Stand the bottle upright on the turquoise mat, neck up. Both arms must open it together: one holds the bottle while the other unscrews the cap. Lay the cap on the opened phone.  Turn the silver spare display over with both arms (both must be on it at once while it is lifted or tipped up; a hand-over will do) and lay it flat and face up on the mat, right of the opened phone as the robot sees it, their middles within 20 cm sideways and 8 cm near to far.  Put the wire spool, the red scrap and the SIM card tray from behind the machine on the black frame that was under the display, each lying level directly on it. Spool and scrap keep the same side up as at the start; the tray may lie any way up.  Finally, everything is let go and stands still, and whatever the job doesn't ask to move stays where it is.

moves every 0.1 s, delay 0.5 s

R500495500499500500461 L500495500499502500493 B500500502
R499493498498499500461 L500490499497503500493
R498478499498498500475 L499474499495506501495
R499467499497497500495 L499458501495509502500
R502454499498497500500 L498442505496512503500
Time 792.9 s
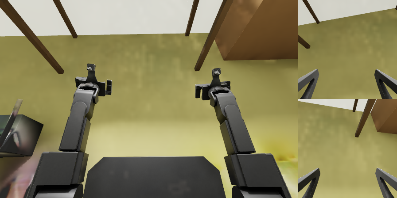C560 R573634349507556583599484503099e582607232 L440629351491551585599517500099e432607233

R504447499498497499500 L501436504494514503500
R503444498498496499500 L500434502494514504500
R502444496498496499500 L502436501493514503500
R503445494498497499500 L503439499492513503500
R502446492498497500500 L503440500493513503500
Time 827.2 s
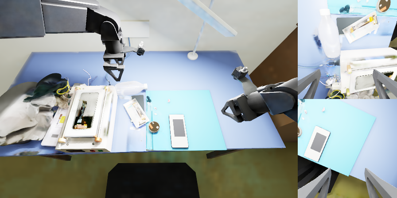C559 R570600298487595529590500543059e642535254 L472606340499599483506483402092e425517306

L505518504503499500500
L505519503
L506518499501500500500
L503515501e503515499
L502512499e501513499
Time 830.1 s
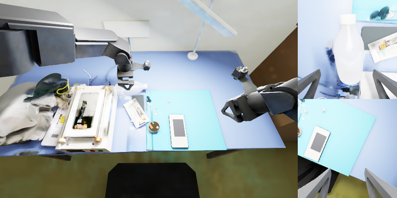C559 R570600298487595529590500543059e642535254 L477628347499600500508500400092e432533307

L496509499
L496509499
L496510498
L496511497
L496507498
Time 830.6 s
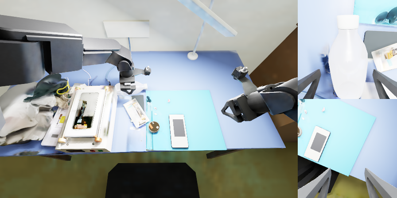C559 R570600298487595529590500543059e642535254 L478636347500600500511500401092e435539307

L496506498
L497506499
L496506497
L496504497e498504498
L496502497
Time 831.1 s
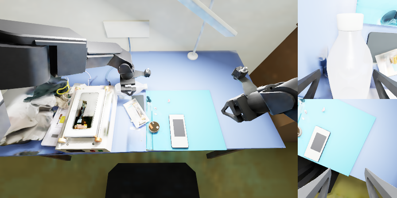C559 R570600298487595529590500543059e642535254 L477640347500600500511500401092e437541307

L499501498
L498499500
L498499500
L498498500
L499499500
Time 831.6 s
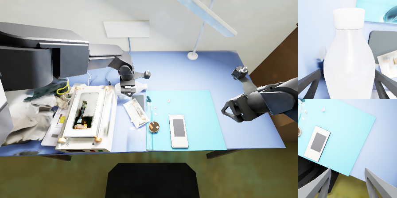C559 R570600298487595529590500543059e642535254 L477642347499600500510500401092e438542307

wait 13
L499499500500500500460
L500499500500500500460
L500499500500500500460
L500498500500500500460
L500498500500500500460
L500498501501500500460
L500498501501500500460
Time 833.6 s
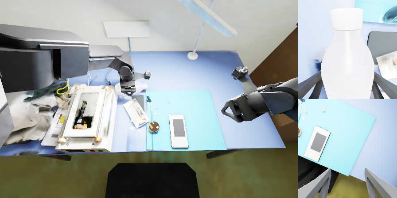C559 R570600298487595529590500543059e642535254 L477642347499600500510500401061e437543307

L500496500
L501494499
L501488500
L504484500500501498490
L507472502501500494490
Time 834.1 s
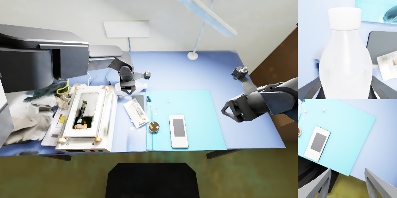C559 R570600298487595529590500543059e642535254 L477642347499600500511500401059e437543307

L510461502502500492490
L517454500504501488490
L524454495504502484490
L524466492502503487490
L528467489501504487490
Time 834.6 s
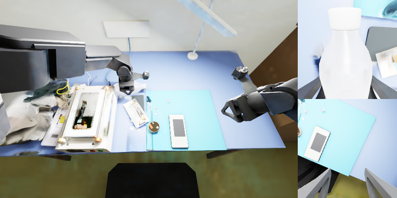C559 R570600298487595529590500543059e642535254 L475641346499600500512500401059e434542306

L531466488502503485490e482497492
L529467488502503486490e482498492
L531470493504501486490
L532473493504499485490
L530475491503500487490
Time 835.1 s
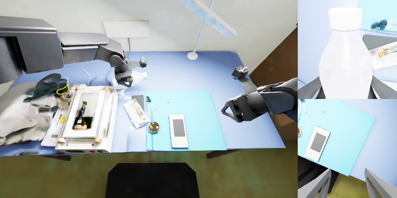C559 R570600298487595529590500543059e642535254 L479625347518598506517504401059e421535303

L533478489503501487490
L538477490504500484490
L534479489503501486490
L534481488503501487490
L537481491504500485490
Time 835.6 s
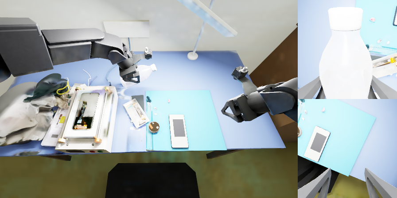C559 R570600298487595529590500543059e642535254 L491613344539592511518505402059e415535300

L536483489503501487490e504518497
L538485488503501487490e507521497
L545484487504501484490
L542484486504502486490
L543485486503502485490
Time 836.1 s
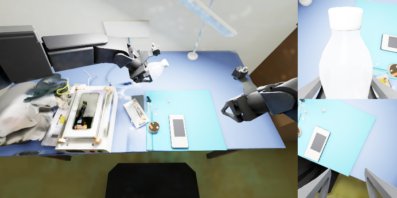C559 R570600298487595529590500543059e642535254 L504607341556581517522505403059e414539299

L544487488504501484490
L539489488503500486490
L540492486503501486490
L542492488504500484490
L539493489503500486490e522526495
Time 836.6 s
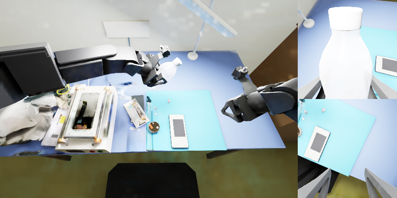C559 R570600298487595529590500543059e642535254 L520604337573565522525505403059e418550297

L537499490503500487490e524528493
L537501494503498485490
L532502497502498488490
L533506494502499487490
L533508495504498485490
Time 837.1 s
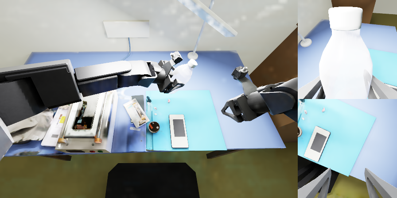C559 R570600298487595529590500543059e642535254 L537605331585545526527505404059e425561295

L530510496502498488490
R500497503499499499500 L526518494501499489490
R499495506498499499500 L525520497503499488490
R497494509499499499500 L523520497502499492490
R495493520496499498500 L519526495501499494490e530516489
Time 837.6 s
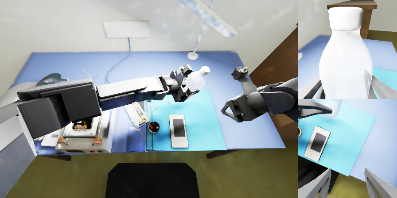C559 R570600298487595529590500543059e642535255 L551608328593522530530504405059e436573291

R493492530493499496500e487507526 L517529494501500493490e533515488
R491492544494499495500e482507535 L515526498499498496490
R491496544494499496500 L510517502
R495497540494501496500 L506505503
R499499527496502497500 L508500502
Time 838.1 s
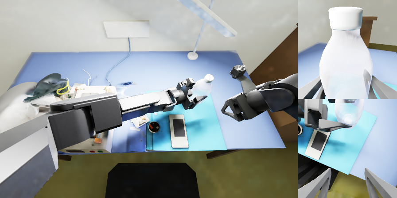C559 R569599299488596524589500545059e641535257 L560617327594506532532502405059e449581288

R498502521497501497500e488488521 L507501501
R498504517495500497500e488485522 L505501501
R499502521497499496500 L504502501
R499503517497500498500 L504502501
R500504512497500498500 L503502502
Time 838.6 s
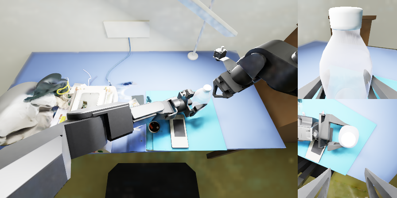C559 R564597314494599512588500548059e633537271 L563628325594501533533499406059e457585284

R500501511e492484514 L503502502
R499500510498501498500e491480515 L502503502
R502499511499500496500 L502503502
R500503510498500498500 L502503502
R500504507 L502503502
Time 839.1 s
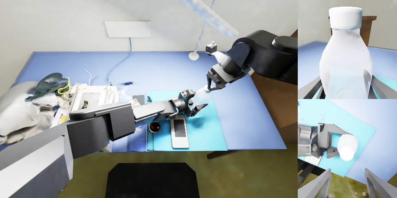C560 R563601320498600504587500549059e628536278 L565630324595500532532499405059e459587284

R501501507e494489508 L502503502
R501499504e496489506 L502503502
R503497505 L502502502
R501499503 L501502502
R501499503 L501502502
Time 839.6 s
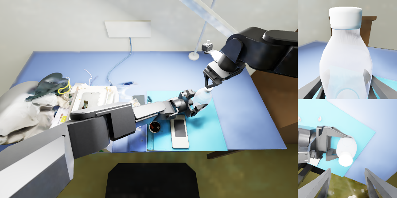C560 R563602324500600502587499549059e625532283 L565631324595500532532499405059e459587284

R500499503 L501502502
R500499503 L501502502
R500498502 L501502501
R500498501 L501502501
L501502501
L501502502
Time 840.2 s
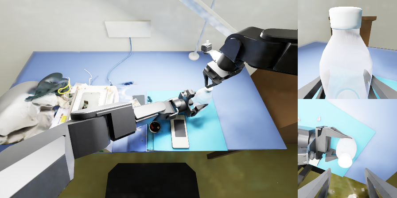C560 R563603324500600501587500549059e624530284 L565631324595499532532499405059e460587284

L501502502
L501502501
L501502501
R500502499 L501502501
R499504499 L501502501
R499509497 L500502501
R498514496e495498505 L500502501
R500517494e495498505 L500502501
R502514493497500498500 L500502501
R501508499 L500502501
R500507499 L500502501
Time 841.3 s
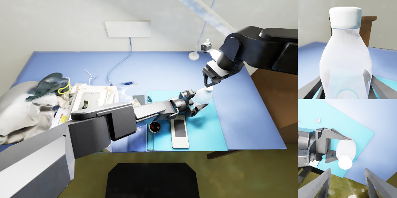C560 R562603325500600503587499549059e624530284 L565631324595499532532499405059e460587284

R500509497 L500502501
R501511495 L500502501
R501511494 L500502501
R502510494 L500502501
R501509495e498498502 L499502501
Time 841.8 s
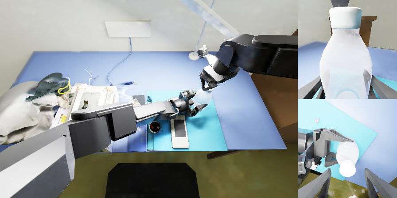C560 R561608324500600502587499549059e622530286 L565631324595499532532499405059e460587284

R501508495e498497502 L499502501
R502504495 L499502501
L499502501
L499502501
R501501498 L499502501
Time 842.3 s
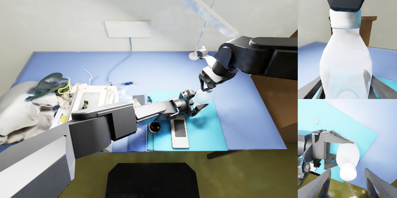C560 R561610325500600502587499549059e622531286 L565631324595499532532499405059e460587284

L499502501
L499502501
L499502501
R501500499500500500460 L499502501
R501500499500500500460 L499502501
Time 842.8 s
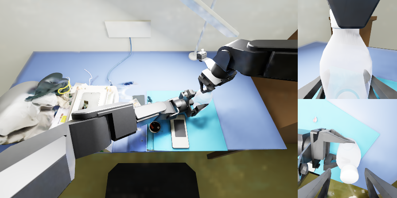C560 R562611324501600501587499549059e621531287 L565631324595499533532499405059e460587284

R501500499500500500460 L499502501
R499499499500499501472 L499502501
R499499499500499501473 L499502501
R499499499500500500473 L499502501
R499499499500498500490 L499502501
R499499499500496500490 L499502501
R499499499500491500490 L499502501
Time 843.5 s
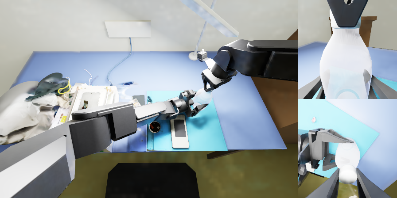C560 R562612324501600501588499548029e621531287 L565631324595499532532500405059e461587284

R500500498500487500490
R500500498500484500490
R500500499500482500490
R501500499500481500490
R501500499500482500490
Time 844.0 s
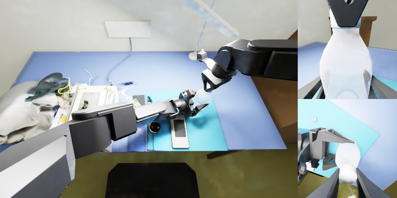C560 R562612324501600501584499554029e621530287 L565631324595499532532500405059e461587284

R501499499500482500490 L499502501
R501500499500482500490
R501500499500482499490
R501500499500482499490 L499502501
R500500500499482499490 L499502501
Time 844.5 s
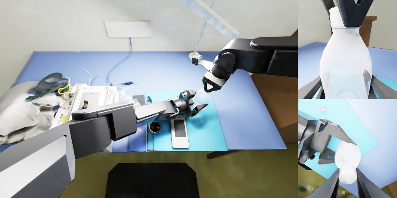C560 R562612324500600501563499578029e621527287 L565631324595499532532500405059e461587284

R499500500499481499490 L499502501
R499500500500481499490 L499502501
R499499500500482499490 L499502501
R499499499500481499490 L499502501
R499499500500481499490e496500503 L499502501
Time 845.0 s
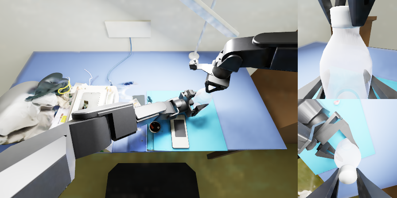C560 R562611323499600501533500594029e621524288 L565631324595499532532500405059e461587284

R499499500500481500490e497501503 L499502501
R498499501500482501490 L498502501
R498499501500482500490 L498502501
R497498502500481499490 L499501501
R497498500500482500490
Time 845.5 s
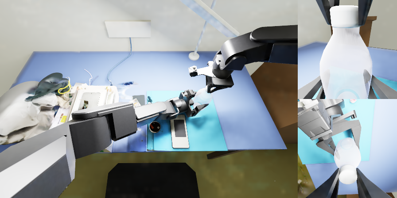C560 R562611323500600501498499600029e618522290 L566631324595499532532500405059e461587284

R497498502501482500490 L499501501
R497498501500482500490 L499501501
R497498501500481500490 L499501501
R497498502500481500490 L499501501
R496499501500482500490 L499501501
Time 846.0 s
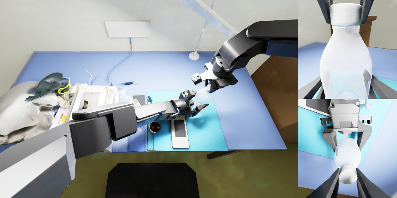C560 R562611323500600501467499595029e617522292 L566631324595499532532500405059e461587284

R496500501501482501490e499507501 L499502501
R497500500501482501490e499505500 L499501501
R496500499501482501490 L498502501
R496499500501481500490 L498502501
R496498500502480500490 L499501501
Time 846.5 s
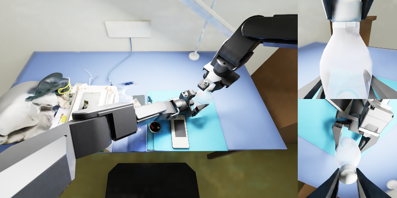C560 R563610323500600499434501575029e615522293 L566631324595499532532500405059e461587284

R496499499502480499490 L499501501
R496499499501480500490e488478508 L498502501
R496499499501479500490e488479507 L498502501
R497499500501479499490
R496498499501480499490
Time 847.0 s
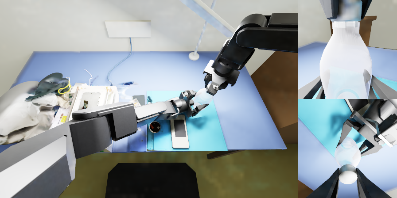C560 R563610323499600499413500550029e614520294 L566631324595499532532500405059e461587284

R496497500501480499490
R496495500501481500490e501496499 L499501501
R496491500501483500490e506499496
R495489499501487502490
R495487500501489503490 L499501500
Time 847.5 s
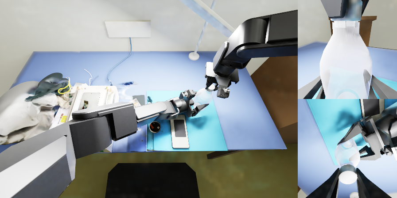C560 R563610323500600499402500518029e610512296 L566631324595499532532500405059e461587284

R495485500501490502490 L498501501
R497488500501492501490e511502492 L499501500
R500493498501495500490e513509492
R497499494500499504490
R498500493
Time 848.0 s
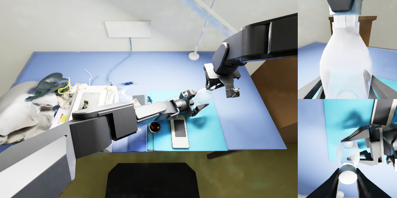C560 R562608323501600499400501492029e610510296 L566631324595499532532500405059e461587284

R499499496
R499499496
R499499497
R499500497
hold
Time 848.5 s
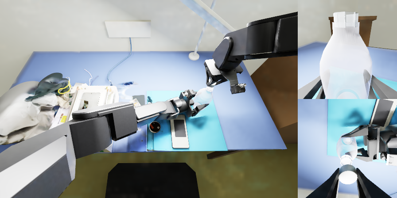C560 R562604324501600501401501484029e612509294 L566631324595499532532500405059e461587284

hold
hold
hold
L500501500500500500540
L500501500500500500540
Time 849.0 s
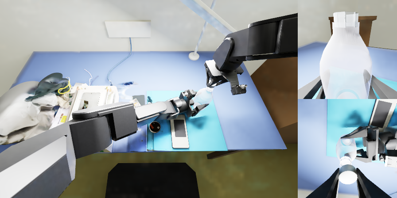C560 R562604323500600500401500484029e613510294 L566631324595499532532500405059e461587284

L499501500500500500536
L501496498500501499516
L502495497
L503495498
L503495498
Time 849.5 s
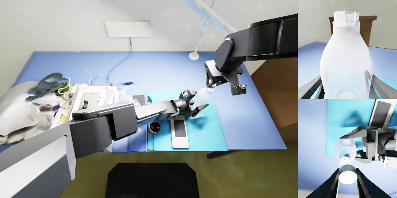C560 R562604323500600500401500484029e613510294 L565632325594501533533500406084e461587284

L502496499
L499493498
L496489497
L489480496
Re504508498 L482474497
Re505510497 L480466495501501500500
R499500498 L481460495502503501500
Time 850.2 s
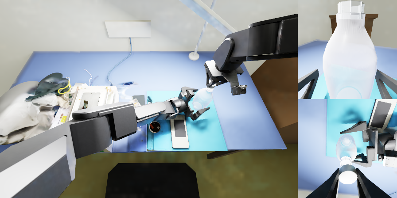C560 R562604323500600500401500484029e613510294 L565632324595501532532500405099e459587284

L489466498502502499500
R500498502 L488469502504503502500
R500498501 L485475499504506508500
L479474498507509511500
R499498502e504507498 L477479499508510513500
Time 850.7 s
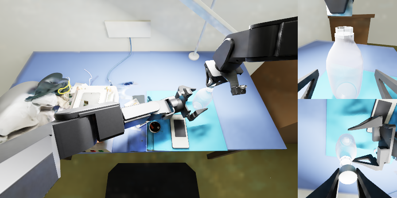C560 R562605323499600501401500483029e614512293 L558624320595506530529502404099e447586284

R499498502e504508498 L478486494507510513500e475476510
R499502497 L478489492507511513500e478477508
R503502497 L476492494506510513500
R502500499 L476492499508509514500
L476494497508510514500
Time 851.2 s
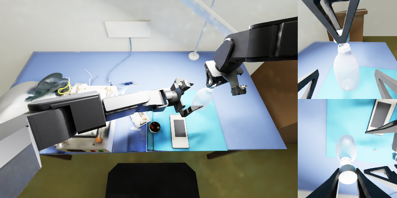C560 R562604324501600502401501483029e614512293 L550615319596519520518512402099e435578289

L476496494507511514500
L475498495507510515500
L476499497508510515500
L476500496507510514500
L476501495507510514500
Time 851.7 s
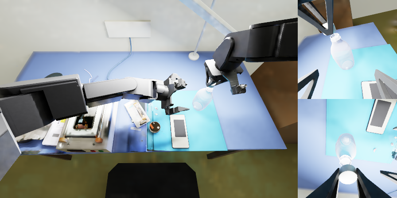C560 R561604323499600501401500483029e615514292 L538613315590542506495524403099e425566293

L475502496507510515500
L476501496506509515500
L478502497507510514500e497484504
Re502505499 L477503496507510514500e498486504
R499500498e502505499 L478504496506509513500
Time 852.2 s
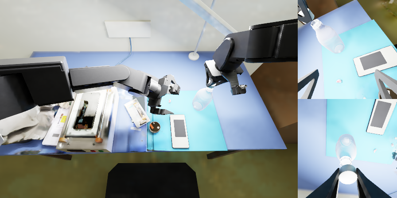C560 R561604323500600501401500483029e615514292 L526616311576565496470530409099e421555298

R497501496 L477503497507510514500
R490499489 L477505498507510515500
R484500482499501500490 L479507496506510515500
R474502473 L483507496506509513500
R469504470499498501490 L488505496505509511500
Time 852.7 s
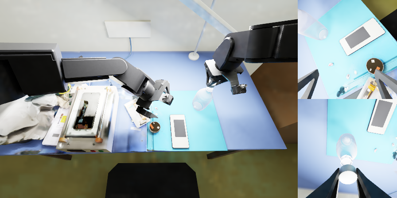C560 R562604323500600501401500484029e616515292 L514620308554584492446527420099e421547300

R466504472499497501490 L491504496504508509500
R467507473499497501490 L491505499505507508500
R469510473 L491506498505508509500
R469513471499498502490 L490506497504508510500
R470518473 L493506498504507509500
